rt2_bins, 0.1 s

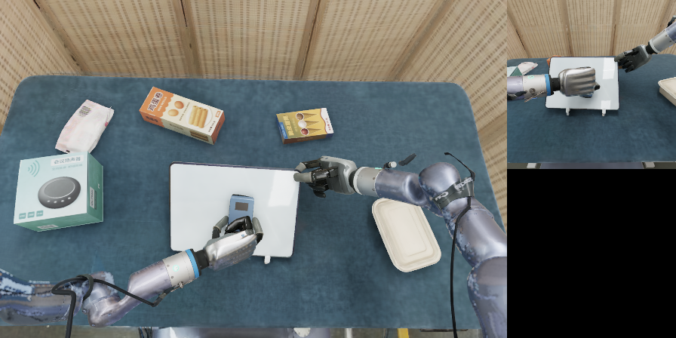R 500 -99 151, 6 99 9, 63 3 -77, 5, tips -20 100 105, -40 110 134, -45 75 99, -54 73 77, -71 74 70. L 399 25 108, 74 1 -67, 0 -100 -2, 54, tips -1 92 121, 13 139 150, 23 79 88, 35 78 70, 53 83 64. Camera 235 -2 847, 37 0 -93, 5 -100 2

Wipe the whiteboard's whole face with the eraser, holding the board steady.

0 128 128 128 128 128 128 255 128 128 128 128 128 128 128 128 128 128 128 128 128 128 128 140 128 138 128 128 128 141 128 128 128 128 128 128 128 128 128 128 128 128 128 128 128
